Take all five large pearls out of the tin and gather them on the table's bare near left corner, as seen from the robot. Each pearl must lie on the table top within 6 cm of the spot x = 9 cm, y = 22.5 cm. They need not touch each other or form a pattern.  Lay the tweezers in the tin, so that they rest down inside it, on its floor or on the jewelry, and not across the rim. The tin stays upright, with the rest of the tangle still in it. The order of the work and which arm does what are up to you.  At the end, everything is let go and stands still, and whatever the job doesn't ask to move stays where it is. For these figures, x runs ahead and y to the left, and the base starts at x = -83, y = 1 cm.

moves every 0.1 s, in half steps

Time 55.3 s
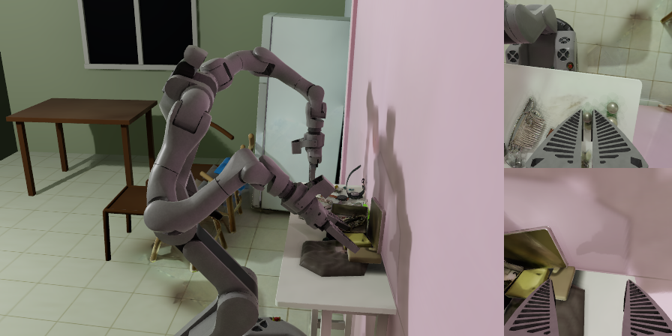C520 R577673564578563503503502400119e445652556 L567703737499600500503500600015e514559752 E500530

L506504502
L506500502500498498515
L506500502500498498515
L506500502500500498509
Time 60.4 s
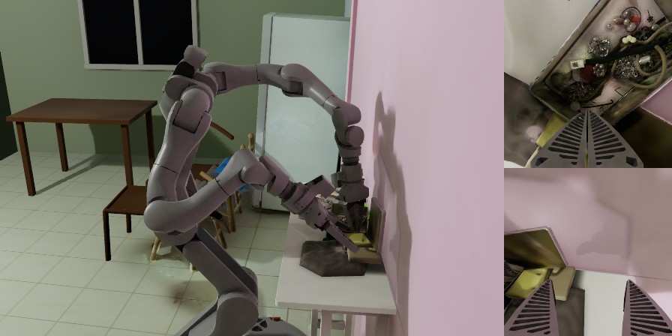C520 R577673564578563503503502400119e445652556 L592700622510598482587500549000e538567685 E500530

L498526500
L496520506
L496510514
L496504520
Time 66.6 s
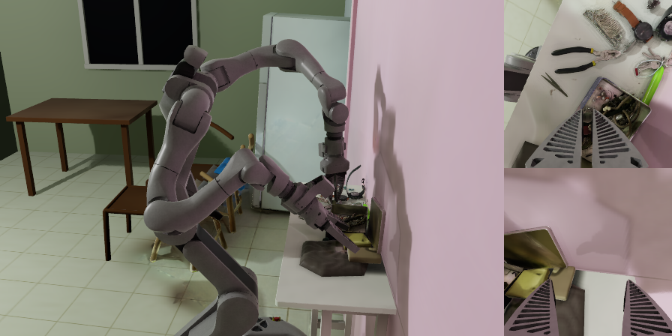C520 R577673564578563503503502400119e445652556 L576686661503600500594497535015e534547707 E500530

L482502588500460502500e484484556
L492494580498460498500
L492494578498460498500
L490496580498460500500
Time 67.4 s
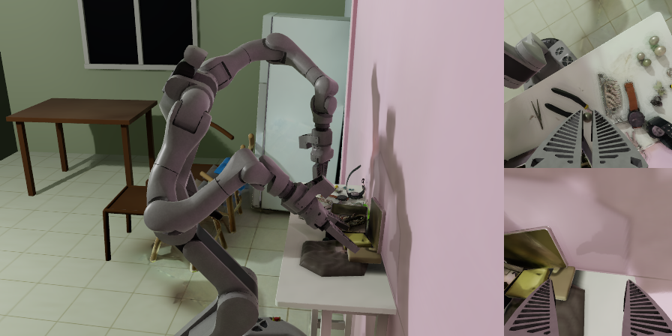C520 R577673564578563503503502400119e445652556 L569686695501600501560498580015e525544730 E500530

L492494578498460498500
L490494578498460498500
L490496578498460498500
L490496578498460500500
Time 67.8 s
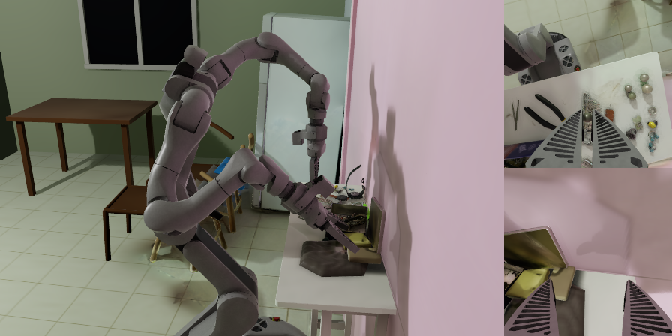C520 R577673564578563503503502400119e445652556 L566686710501600501539499592015e518544740 E500530

L490500576498460500500
L492504578498460498500
L492512578498460498500
L492516576498462498500
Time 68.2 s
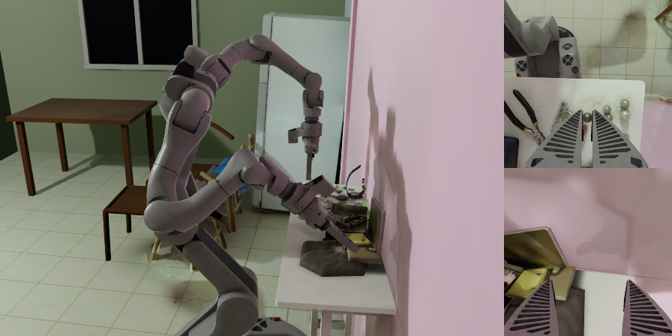C520 R577673564578563503503502400119e445652556 L562688728499600501509499600015e510547750 E500530

L494528566498478498500
L494538556498492498500e480538530
L490550538e496540520
L486556520
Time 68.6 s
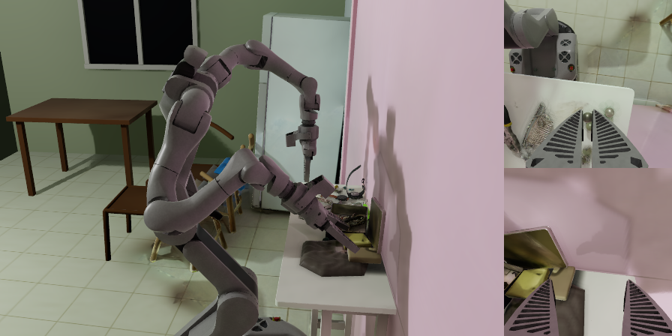C520 R577673564578563503503502400119e445652556 L561696737501600500502500600015e506552755 E500530

L492550508
L498542504
L500530502
L500522502
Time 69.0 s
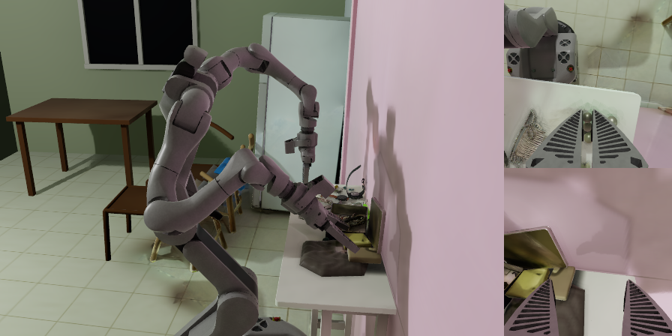C520 R577673564578563503503502400119e445652556 L560703737500600499502501600015e509556755 E500530

L502512502
L502506504
L502502504502500500515
L502502502502500500515
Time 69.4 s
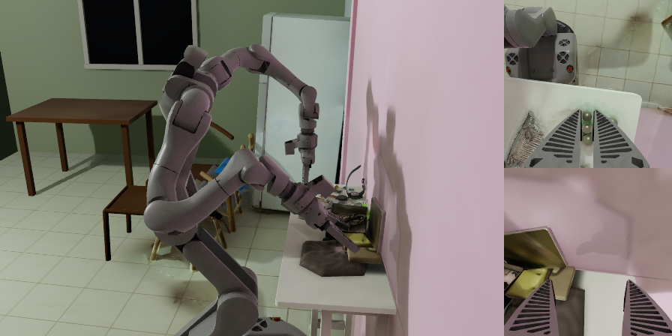C520 R577673564578563503503502400119e445652556 L560704738500600500502500600020e509556755 E500530

L502502500500500500510
hold
hold
hold
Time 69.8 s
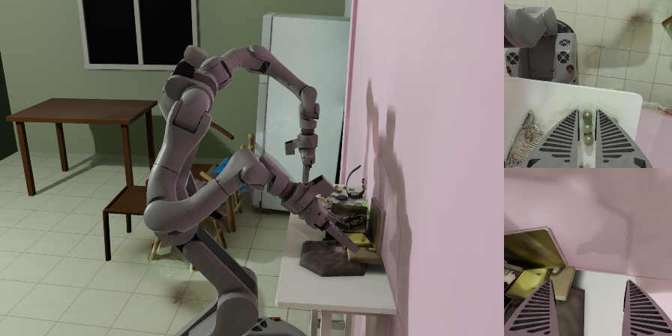C520 R577673564578563503503502400119e445652556 L560704738500600500502500600030e509556755 E500530

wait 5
L500476500
L500454500
L496428478
L496414460
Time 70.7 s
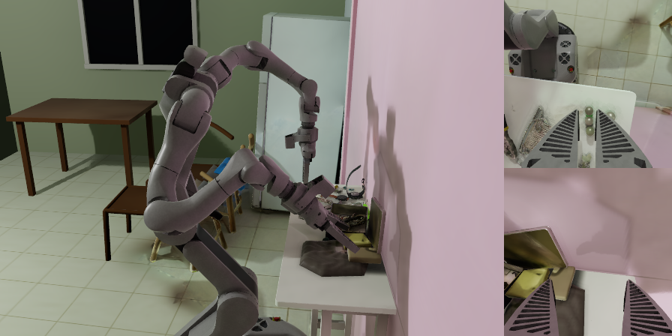C520 R577673564578563503503502400119e445652556 L560694735500600500502500600030e507552755 E500530

L498428428500510498500
L497448406500520498500
L497472390500522500500
L495490390500522500500
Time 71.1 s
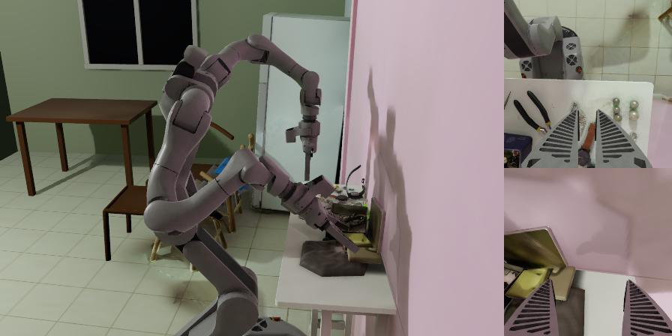C520 R577673564578563503503502400119e445652556 L560685716501600500514500599030e509545750 E500530

L487502390500524500500e544494458
L485504388500524502500e546498454
L483506390502522504500
L483508392502522502500
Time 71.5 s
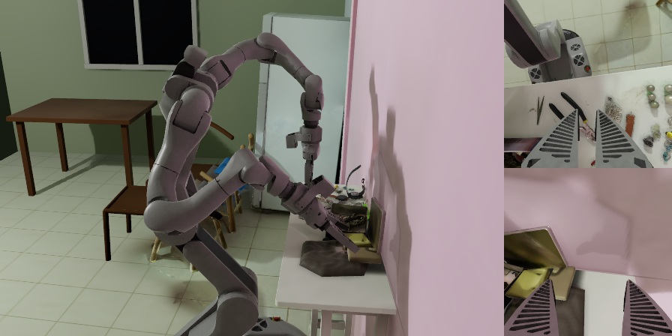C520 R577673564578563503503502400119e445652556 L559685693501600499530500595030e519544739 E500530

L483506390502522502500
L483506390502522502500
L487512396502520500500e544512428
L487518402502518500500e540520430
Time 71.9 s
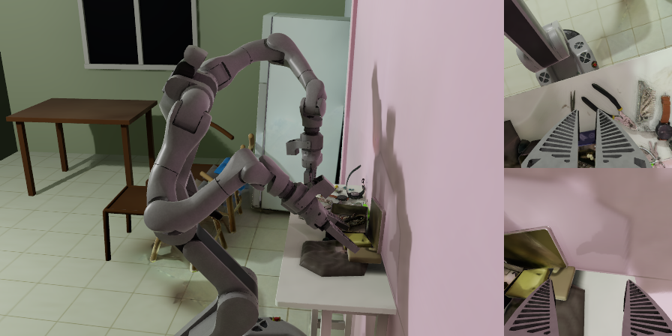C520 R577673564578563503503502400119e445652556 L557686671501600500544500590030e527544726 E500530

L484530432500510502500
L488536458
L494522480
L498508492
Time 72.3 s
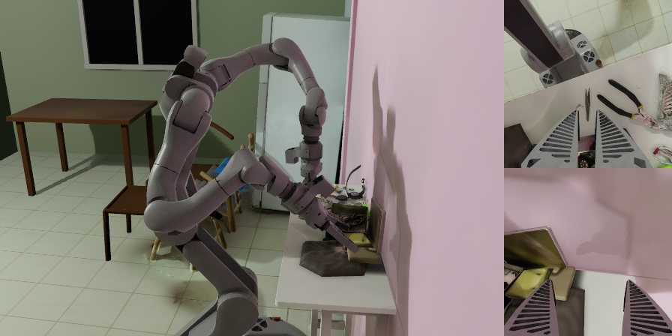C520 R577673564578563503503502400119e445652556 L555690663500600500547500588030e532548719 E500530

hold
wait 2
L500520500
L500538500
L498548502
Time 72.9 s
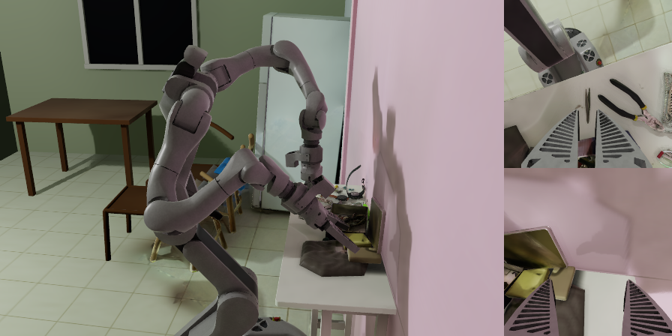C520 R577673564578563503503502400119e445652556 L556695663501600499547500588030e533550718 E500530

L498548502
L496540502
L496534500
L498532500
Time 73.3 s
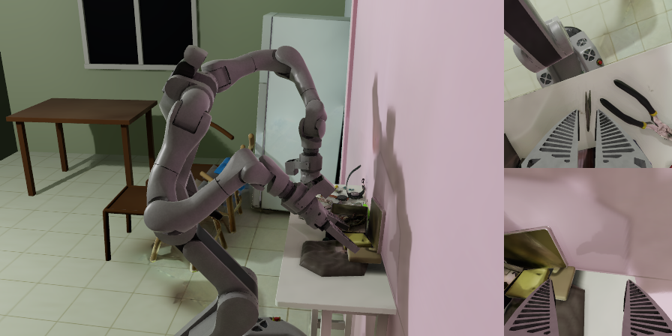C520 R577673564578563503503502400119e445652556 L556702663501600499547500588030e535555717 E500530

L498530502
L498518502
L498508502
L500502502502500502495
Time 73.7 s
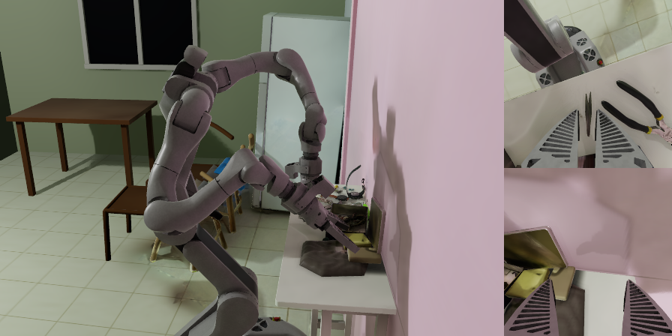C520 R577673564578563503503502400119e445652556 L555705663500600500547500588030e536558716 E500530

L500502502502500502495
L494500502500500502492
L492500502500500502492
L498500502500500500492
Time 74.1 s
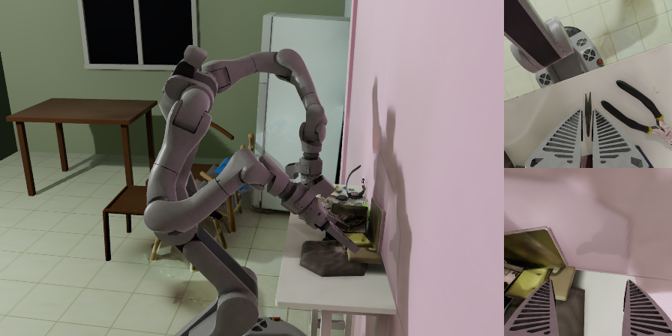C520 R577673564578563503503502400119e445652556 L555705663500600500547500589016e536558716 E500530

L500500502500500500492
L500500502500500500494
L502500502500500500495
L502500502500500500495
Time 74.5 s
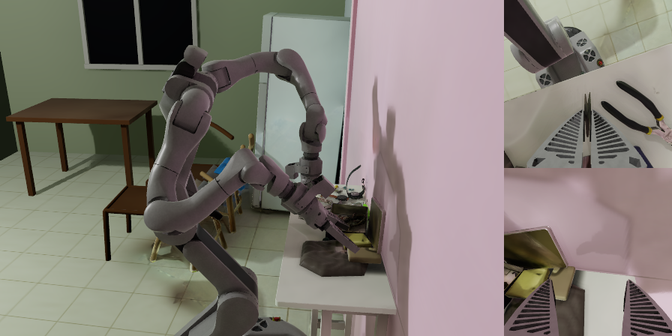C520 R577673564578563503503502400119e445652556 L555706663500600500546500589010e536558716 E500530

L500500502500500500495
L500500500500500500506
hold
hold
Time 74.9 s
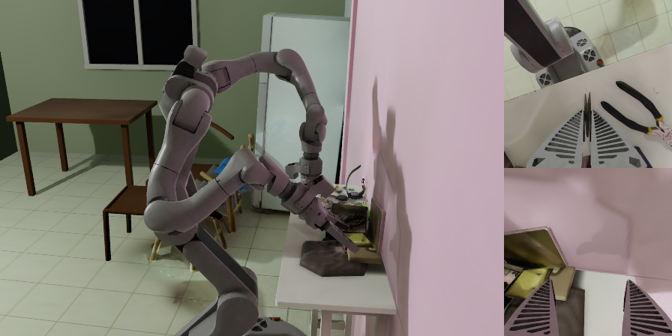C520 R577673564578563503503502400119e445652556 L555706663500600500546500589010e536557716 E500530

hold
L500480500
L500460500
L502432500
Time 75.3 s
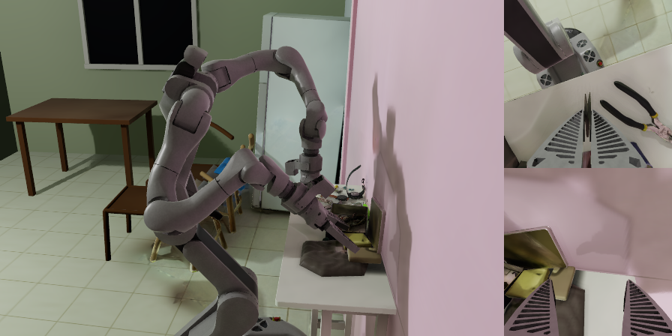C520 R577673564578563503503502400119e445652556 L555700663499600500547500588010e535554716 E500530

L504414498
L530420474500500496500
L554432450498500494500
L572462432496500492500
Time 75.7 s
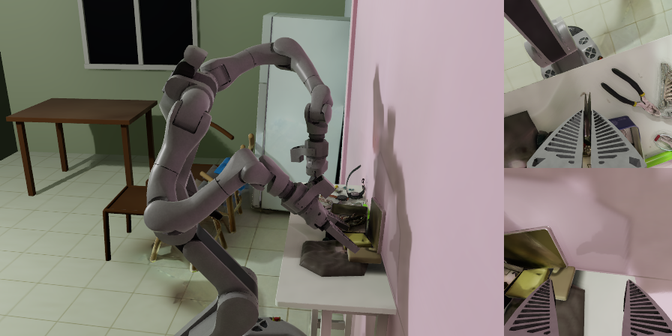C520 R577673564578563503503502400119e445652556 L562686656502600499546500589010e533547713 E500530

L578488424496500492500
L572502418496500492500
L570504416496500492500e518538434
L566516420496500494500e518548434
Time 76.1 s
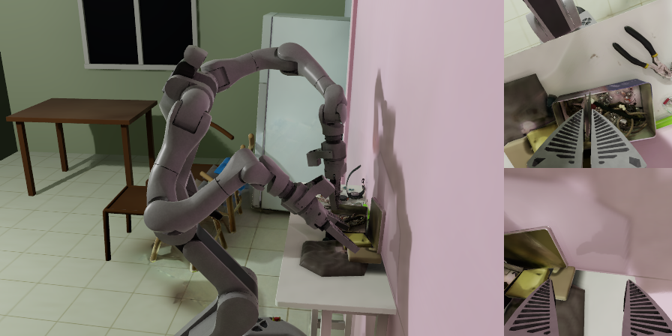C520 R577673564578563503503502400119e445652556 L579685640509599495546500589010e536551700 E500530

L564534432498500494500
L534554454
L508568478
L498560492
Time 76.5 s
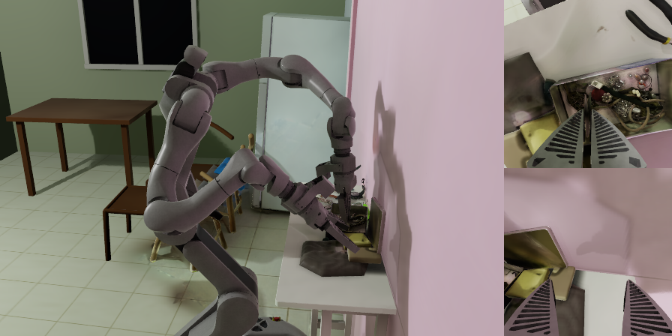C520 R577673564578563503503502400119e445652556 L586694633511599495546499589010e538560691 E500530

L498544494
L500530496
L500526498
L502516496
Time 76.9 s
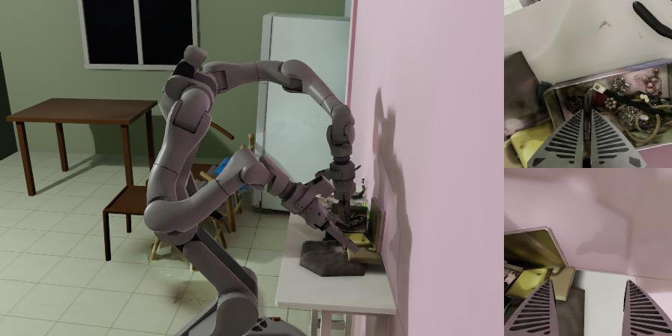C520 R577673564578563503503502400119e445652556 L585700633511599495546500589010e539564690 E500530

L502508496
L502502496498500500516
L502502498498500500516
L502502500500500500510
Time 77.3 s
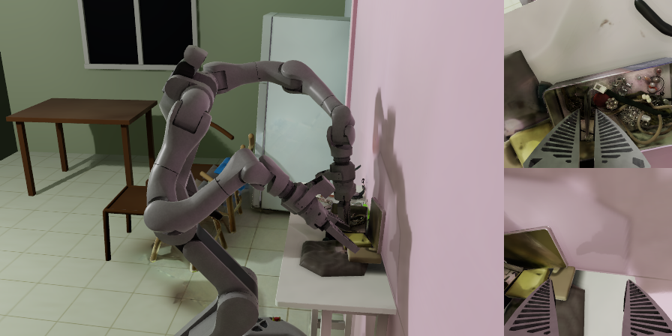C520 R577673564578563503503502400119e445652556 L586701633511599494546500589024e539565690 E500530

hold
hold
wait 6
L500480500
L500462500
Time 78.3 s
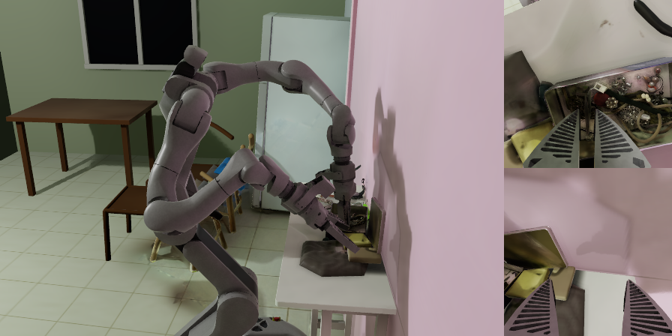C520 R577673564578563503503502400119e445652556 L585699633511599494547500588025e539563690 E500530

L500436500
L500420502
L488418504500498500520
L474422506500498500520
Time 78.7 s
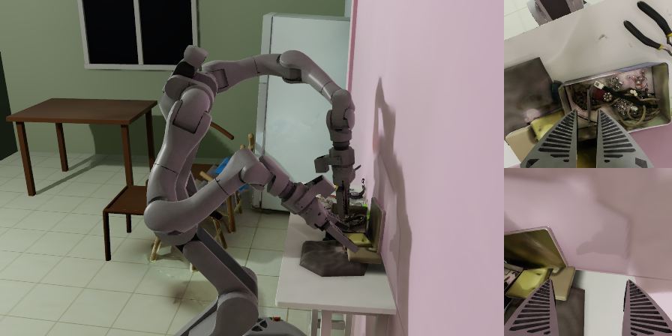C520 R577673564578563503503502400119e445652556 L583687633510599495547500588034e537556693 E500530

L472440506500500498526
L476458504498498498517
L486478502498498498508e496486524
L500488500
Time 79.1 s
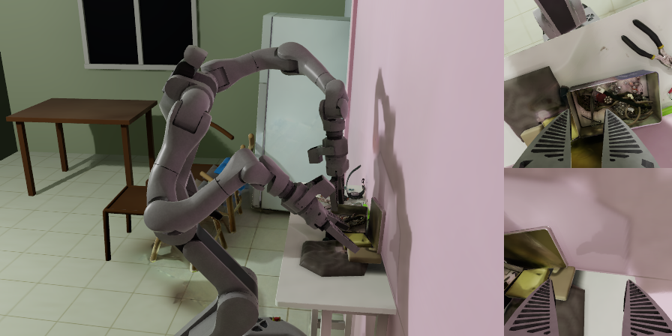C520 R577673564578563503503502400119e445652556 L578678633510599494547500588059e535549698 E500530

L504498502
hold
hold
hold
hold
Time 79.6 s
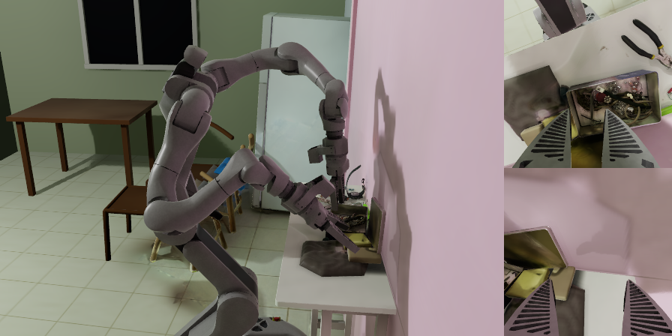C520 R577673564578563503503502400119e445652556 L578678633511599494547500588059e535549698 E500530

hold
hold
hold
hold
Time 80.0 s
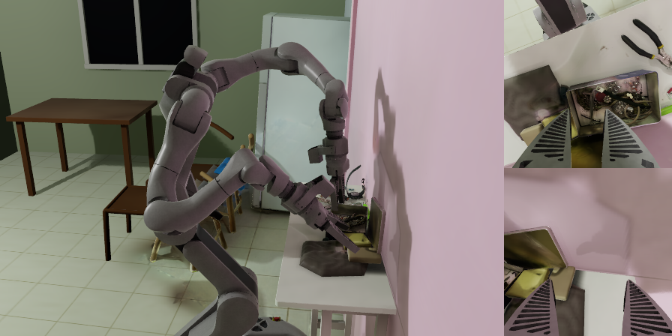C520 R577673564578563503503502400119e445652556 L578678633511599494547500588059e535549699 E500530

hold
hold
hold
hold
